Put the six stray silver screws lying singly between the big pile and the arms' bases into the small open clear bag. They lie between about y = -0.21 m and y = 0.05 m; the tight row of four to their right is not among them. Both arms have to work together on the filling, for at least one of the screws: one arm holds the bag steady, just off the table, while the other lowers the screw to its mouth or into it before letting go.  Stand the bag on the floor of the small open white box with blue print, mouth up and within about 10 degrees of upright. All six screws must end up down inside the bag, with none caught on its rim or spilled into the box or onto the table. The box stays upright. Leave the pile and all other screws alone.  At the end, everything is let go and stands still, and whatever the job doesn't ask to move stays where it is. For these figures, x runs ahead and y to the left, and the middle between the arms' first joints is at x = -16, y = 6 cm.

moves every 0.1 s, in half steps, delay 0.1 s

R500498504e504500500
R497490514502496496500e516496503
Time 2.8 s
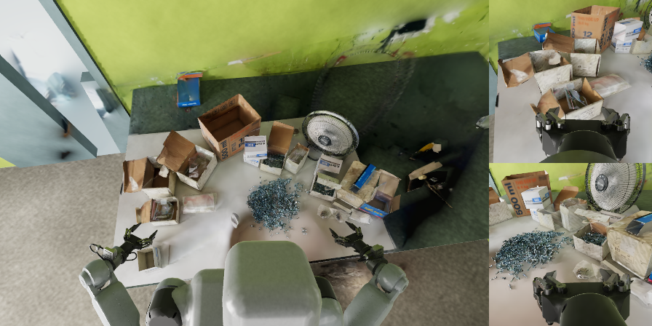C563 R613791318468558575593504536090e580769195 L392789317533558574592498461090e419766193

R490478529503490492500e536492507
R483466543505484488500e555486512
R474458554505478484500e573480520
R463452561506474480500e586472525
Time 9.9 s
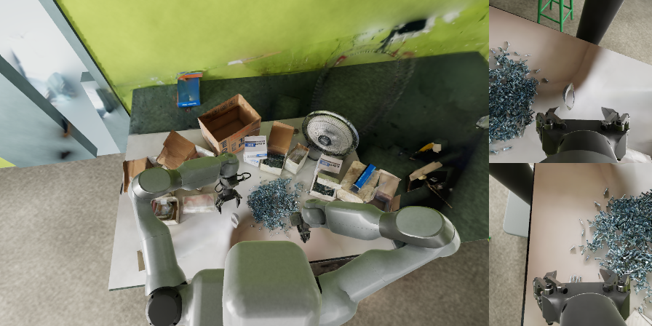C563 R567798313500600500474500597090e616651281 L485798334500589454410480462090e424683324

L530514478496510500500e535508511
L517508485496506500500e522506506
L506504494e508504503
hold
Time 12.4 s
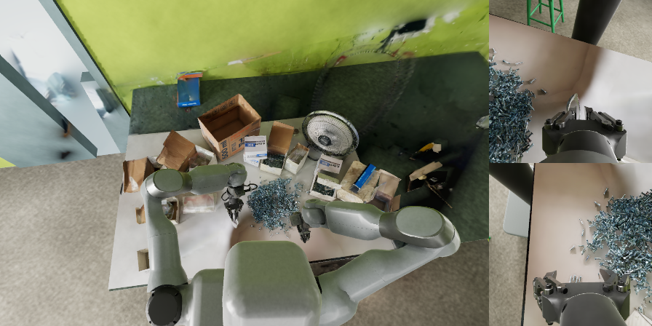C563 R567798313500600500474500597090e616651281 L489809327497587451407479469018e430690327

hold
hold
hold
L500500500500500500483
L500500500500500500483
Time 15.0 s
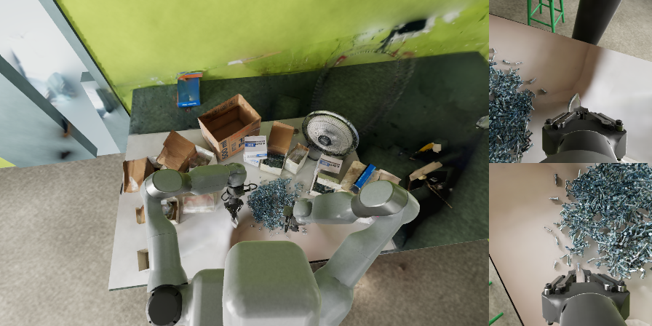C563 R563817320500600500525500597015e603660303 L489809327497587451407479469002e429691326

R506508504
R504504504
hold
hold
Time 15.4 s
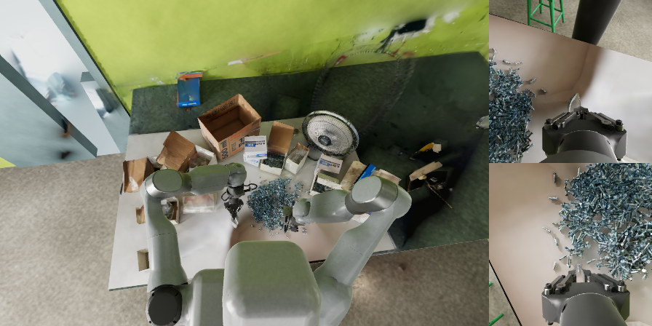C563 R563819321500600500525500597015e598658306 L489809327497587451407479469002e429691326

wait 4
R500502500 L500490498
R500504500 L500482494
R500504500 L503484492500486500499
R500504500e475492510 L503492490500474500499
Re471490512 L501498488500466500499
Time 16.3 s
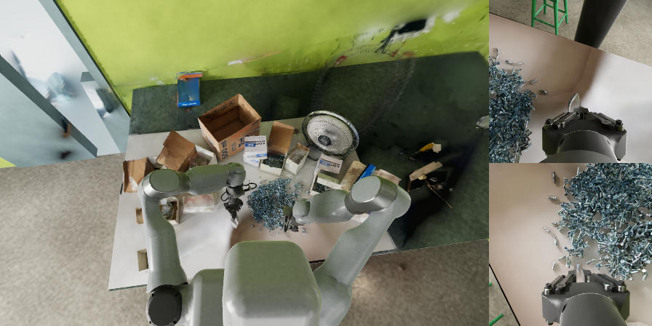C563 R563819321500600500525500597015e597659307 L489807326500587451410479462002e427689326

R504502500 L501498484500464500499
R502502502 L502498480500462500499
R500504502 L502498478500462500499
R500504500 L502498478500464500499
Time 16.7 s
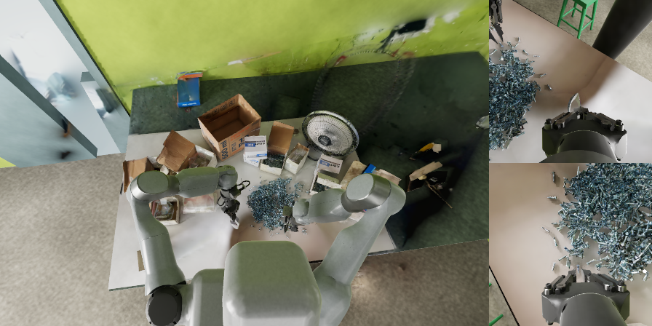C563 R563820321500600500525500597015e594658308 L490807324513588453424479439002e418689323

R500504500e487498507 L502498478500464498499
R500504502e485498507 L502498478500462498499
R502504500 L500498478498462500499
R500504500 L502498476498464500499
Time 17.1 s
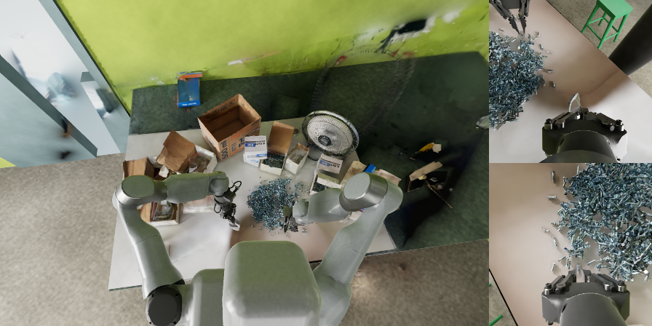C563 R563821321500600500525500597015e592658309 L490807320526588459444479420002e408689318

L502498478500464500499
R500502502 L502496476500464498499
R500504502 L504496476500464498499
R498504500 L504498476498462500499
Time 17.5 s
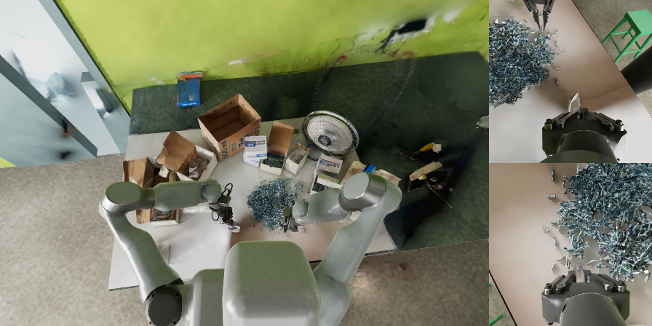C563 R564821321500600500525500597015e592658310 L490807318536588469469480407002e398690312

R498504500 L506498474498462500499
L504498476500464498499
R498504502 L506498474500464498499e470498472
R498502502 L506498480498480498499e493480491
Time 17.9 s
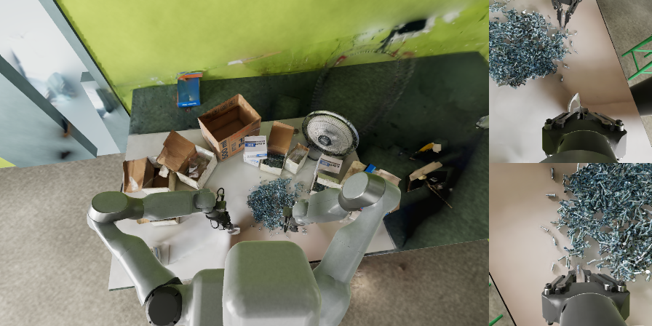C563 R564822321501600500525500597015e592659310 L491807314544588480496480402002e389693305

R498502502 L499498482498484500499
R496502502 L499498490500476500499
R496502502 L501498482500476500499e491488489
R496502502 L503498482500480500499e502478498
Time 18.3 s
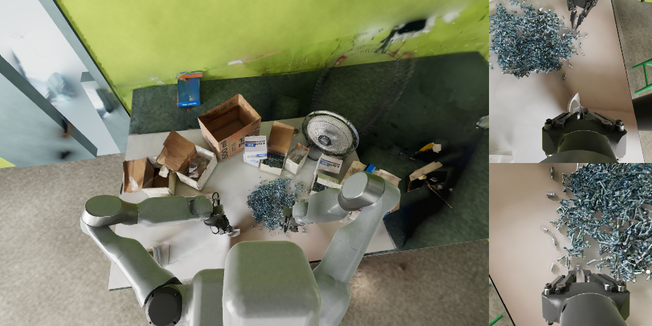C563 R564823321501600500525500597015e592659310 L491807312547587487513479403002e386692302

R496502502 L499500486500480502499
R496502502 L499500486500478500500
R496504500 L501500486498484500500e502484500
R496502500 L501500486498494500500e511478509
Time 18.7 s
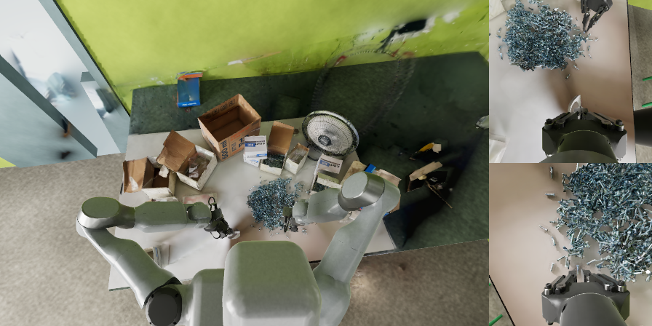C563 R564823321501600500525500597013e592659310 L491807310549587495527479406000e384690300

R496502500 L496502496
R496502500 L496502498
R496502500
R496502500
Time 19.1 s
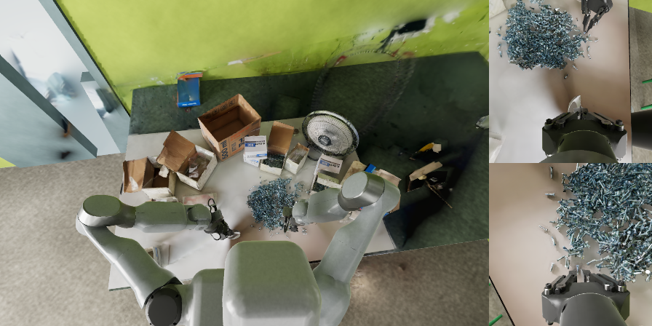C563 R564823321501600500525500597013e592659310 L491807309549587496529479406000e385688301

R496502500
R496502500
R496502500
R496502500
R496502500
R496502500
R496502500
R496502500
R496502500 L500500498500500500517
R496502500 L500500500500500500517
R496502500 L500500500500500500515e511484509
R496502500 L504496504e511484509
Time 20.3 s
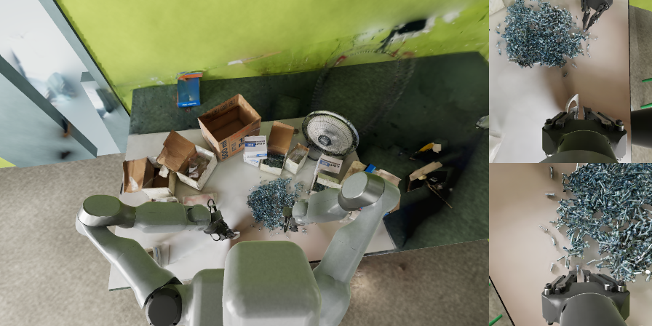C563 R564823321501600500525500597013e592659310 L491807309548588495529479407015e386688301

R496502500 L502496504
R496502500
R496502500
R496502500
R496502500
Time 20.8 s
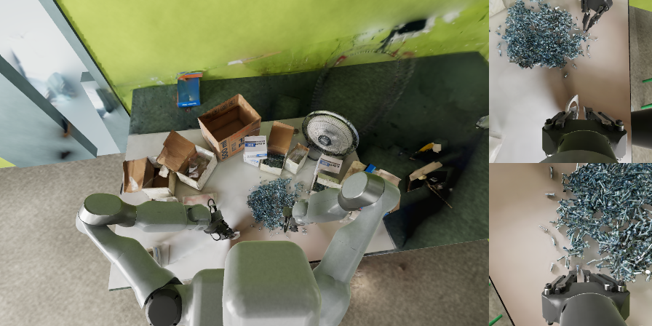C563 R564823321501600500525500597013e592659310 L491807309548587496529479406017e387686302

R496502500
R496502500
R496502500
R496502500
R496502500
R496502500
R496502500 L500504500500504500500
R496502500 L498508500500508500500
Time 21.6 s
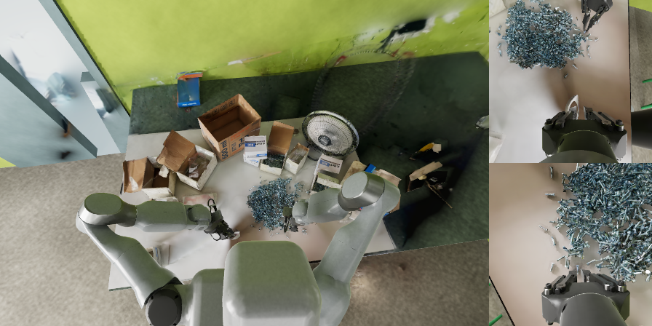C563 R564823321501600500525500597013e592659310 L491807309548587495528479406017e387686303

R496502500 L496510502500508500500
R496502500 L496512502500508500500e525478518
R496502500 L496512502500510500500e528476522
R496502500 L492512503500510502500
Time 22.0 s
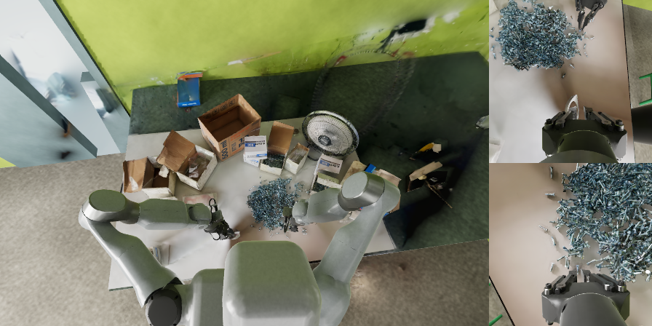C563 R564823321501600500525500597013e592659310 L491808309549587492522479405017e390684305

R496502500 L494508504
R496502500
R496502500
R496502500
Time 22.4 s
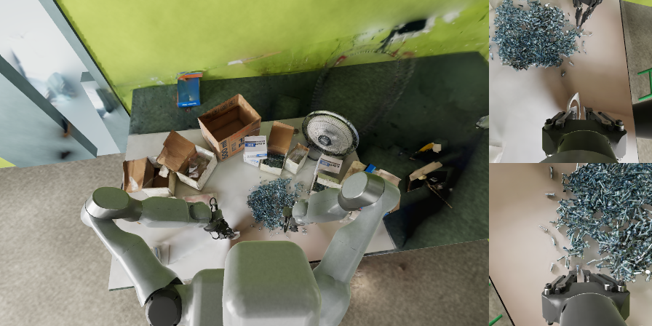C563 R564823321501600500525500597013e592659310 L490809309548587491519479404017e392683306

R496502500
R496502500
R496502500
R496502500
R496502500
R496502500
R496502500
R496502500
R496502500
R496502500 L500498500500500500483
R496502500 L500498500500500500483
R496502500 L500500500500500500491
R496502500
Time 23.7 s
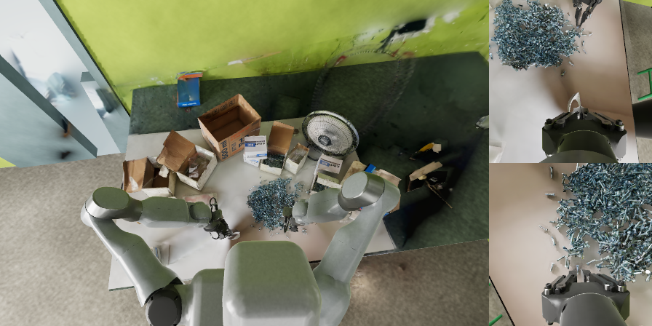C563 R564823321501600500525500597013e592659310 L490810309548587491519479404002e392683306

R496502500
R496502500
R496502500
R496502500
R496502500
R496502500
R496502500
R496502500
R496502500
R496502500
R496502500
R496502500 L502490500500496500499
R496502500 L504482500500492500499
R496502500 L508484501500488500499
R496502500 L508492501500484500499e502492498
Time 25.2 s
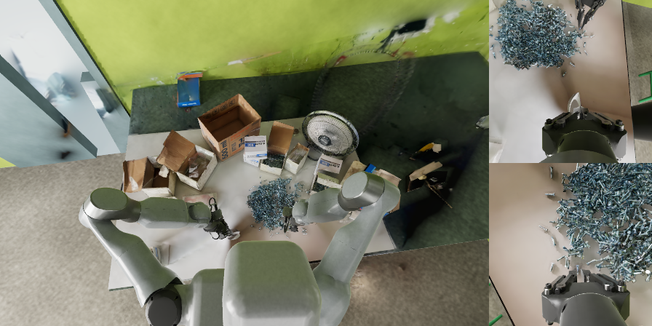C563 R564823321501600500525500597013e592659310 L490808309548588492523479405002e391682305

R496502500 L506496498500490500499e504492502
R496502500 L502498496
R496502500
R496502500
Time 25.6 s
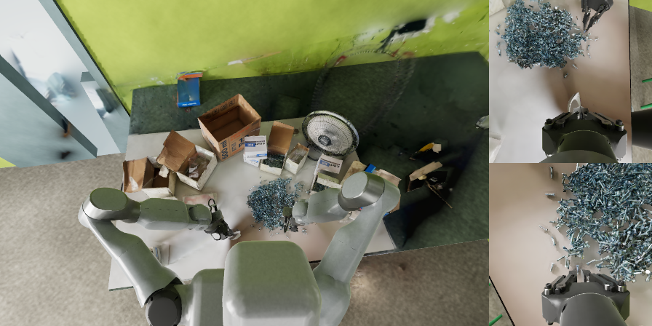C563 R564823321501600500525500597013e592659310 L491807309548588495529479407002e391681305

R496502500
R496502500
R496502500
R496502500
R496502500
R496502500
R496502500
R496502500
R496502500
R496504500500500502486
R496506500500500502486
R496504498498500500493
hold
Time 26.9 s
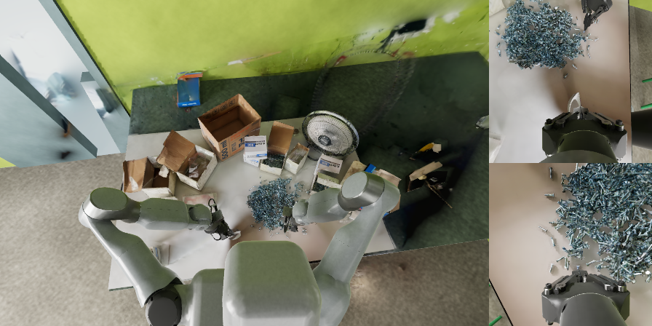C563 R564823321500600500525500597002e592660311 L491807309548588495529479406002e391681305

hold
hold
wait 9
R494478496500500502499
R490452495500498504499
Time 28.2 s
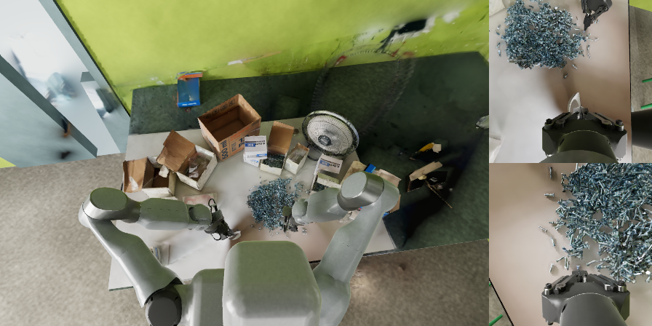C563 R563823321501600500525500597002e592659310 L491807309548588495529479406002e391681305

R475452492502498506499
R461466489503498508499
R442476477503496512499
R432478475503496512499
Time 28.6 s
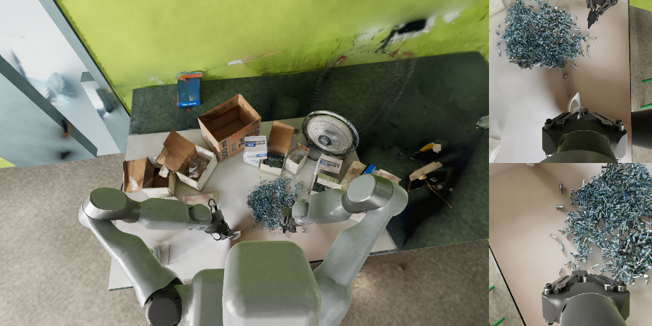C563 R558816319496600500524501597002e593654306 L491807309548588495529479406002e391681305

R430480473503496512499
R427480478503494512499
R425478484501496512499
R427478488501496510499
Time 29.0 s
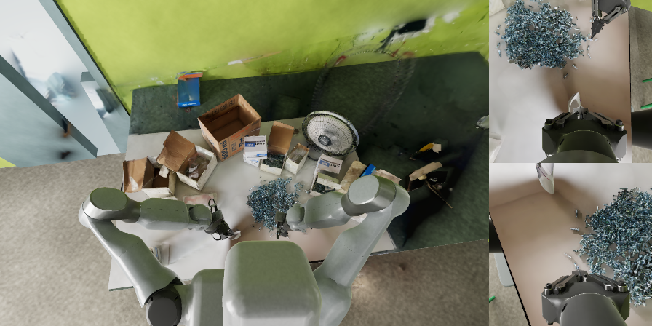C563 R544812314488599502521501598002e593653306 L491807309548588495529479406002e391681305

R426480494503494510499
R424482494503492512499
R424480496501494512499
R426480498501494512499
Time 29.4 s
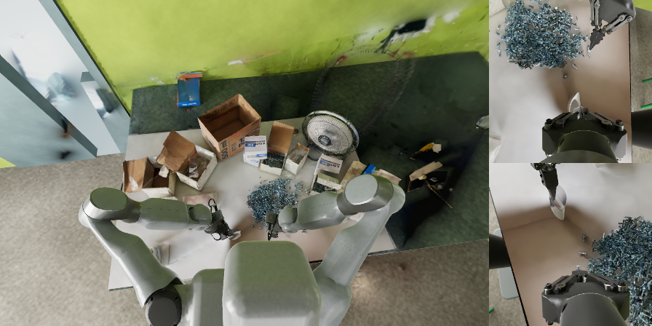C563 R530808313480598503518501598002e591653307 L491807309548588495529479406002e391681305

R424480502503494512499
R425480504503496512499
R454488502502496506499
R454490502502496506499
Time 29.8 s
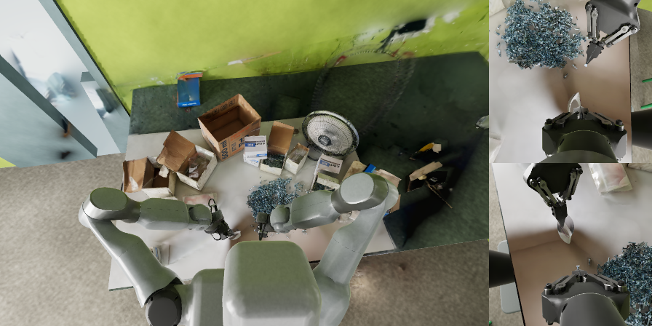C563 R516804313472596503515501599002e588654309 L491807309548588495529479406002e391681305

R438486503501496510499
R429484505503496512499
R456490503503496508499
R464494499502496506499
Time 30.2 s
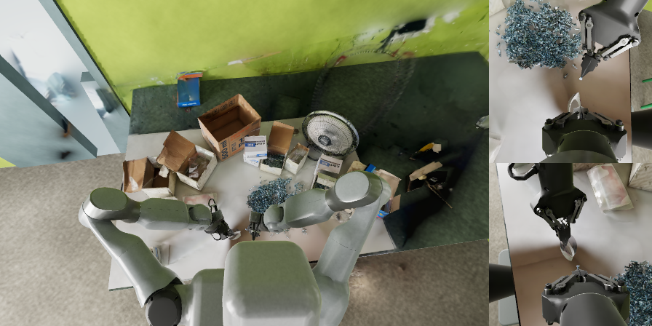C563 R505802314466594504513501599002e585656312 L491807309548588495529479406002e391681305

R464496501
R462496501502498504499
R470496500e497514510
R476496500500498504499e501514508
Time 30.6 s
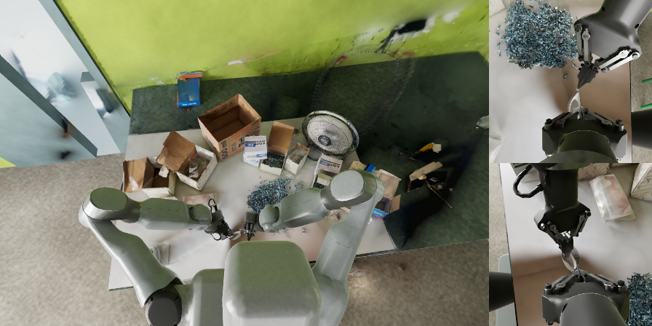C563 R499802314464593504511500599002e582657314 L491807309548588495529479406002e391681305

R478496502
R484498503
R486498501502498502499
R488498501
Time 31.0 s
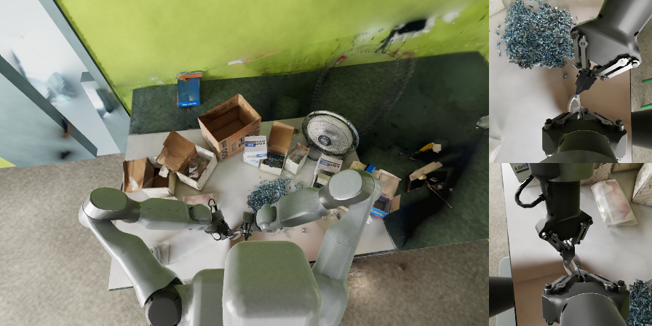C563 R495801314462592504511500599002e582659315 L491807309548588495529479406002e391681305

R486498501
R486498501500500502499e508512505
R490498501e512514503
R496498502
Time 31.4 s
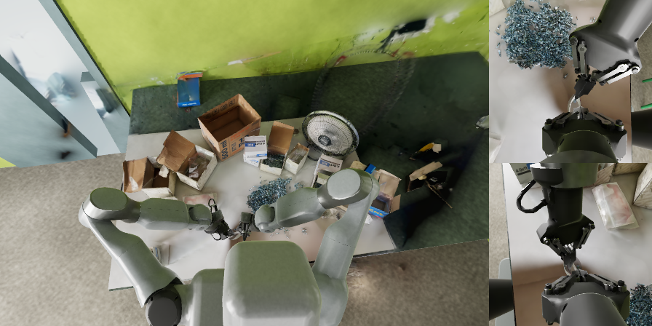C563 R493801313461592504510500599002e581660316 L491807309548588495529479406002e391681305

R498498502
hold
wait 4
R498508500
R498514500
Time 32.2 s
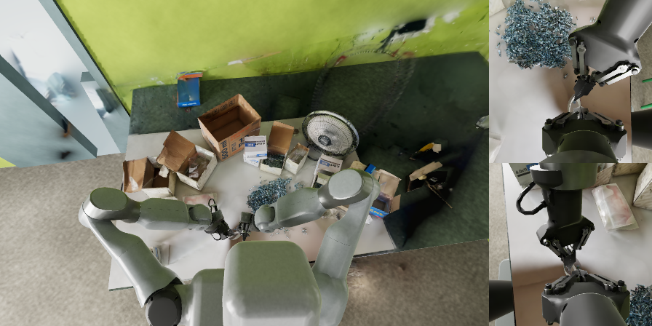C563 R492801314461592504510500599002e582662316 L491807309548588495529479406002e391681305

R496516498
R498516498500500502499
R500514498e506518506
R502514498
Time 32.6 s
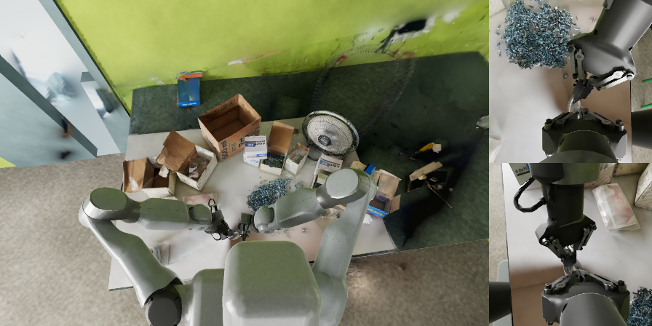C563 R492804313460592504510500600002e582664317 L491807309548588495529479406002e391681305

R498512500
R496512500
R496508500
hold
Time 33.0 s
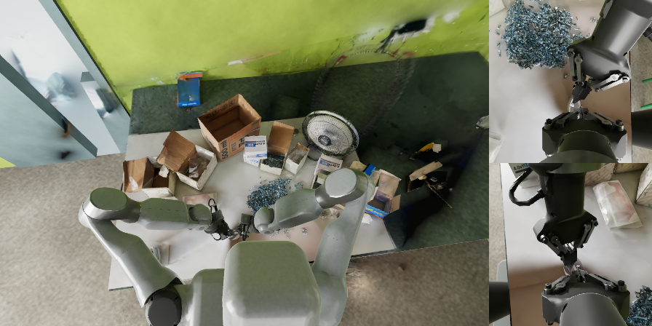C563 R492806313460592504510500599002e582666318 L491807309548588495529479406002e391681305

hold
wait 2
R500500500500498500514
R500500500500498500513
R504482500500502500510
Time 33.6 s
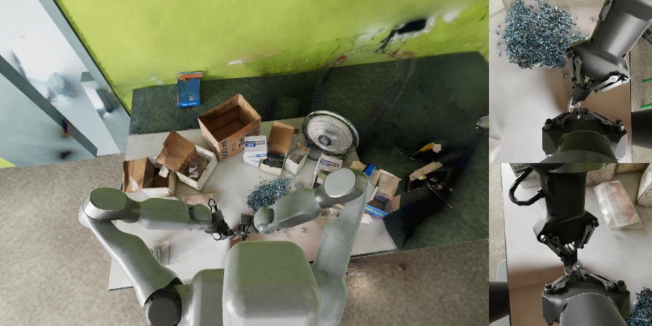C563 R491806313460591504510500600007e582666318 L491807309548588495529479406002e391681305

R508466501
R522470500498504496500
R530482498498508494500
R550496498497510492500
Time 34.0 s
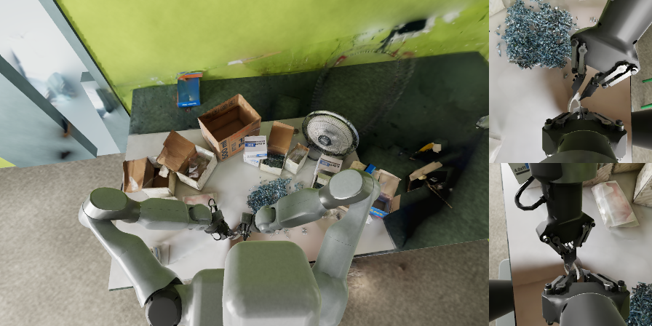C563 R494802313462592504512501599013e584662316 L491807309548588495529479406002e391681305

R571504495495512490500
R573506496497514490500
R571510493497514490500
R573516494495516488500
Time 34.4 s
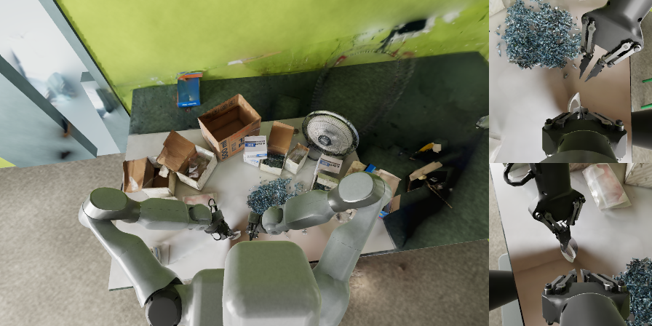C563 R506803312468595505520502598013e589660312 L491807309548588495529479406002e391681305

R577518496495516488500
R575518494495514488500
R575518494495516488500e511486485
R575518494495516488500e507484487
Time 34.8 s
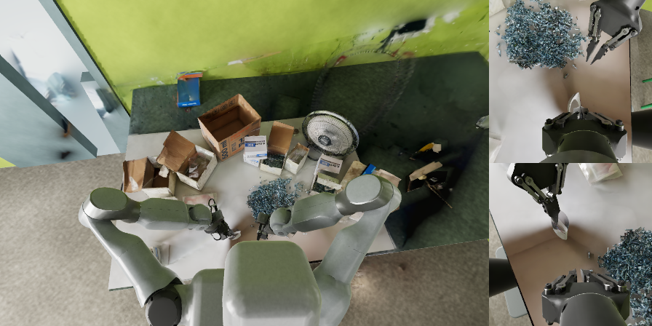C563 R521807312477597505531503595013e594659309 L491807309548588495529479406002e391681305

R548510496497508492500
R546510496497508492500
R561514495497512490500
R575518494497516490500
